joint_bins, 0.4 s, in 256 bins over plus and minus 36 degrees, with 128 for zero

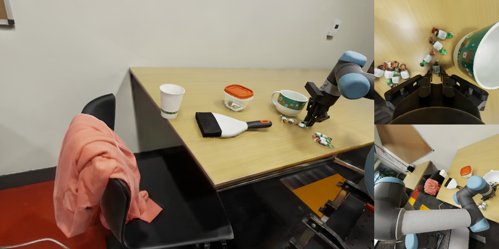R joints -239 -53 108 -155 -86 -112, 450 -457 25, 15 -12 -98, 79 -59 19, 20. Camera 191 536 421, 60 -61 -51, -63 -76 16

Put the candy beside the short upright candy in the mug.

129 120 127 137 127 128 0
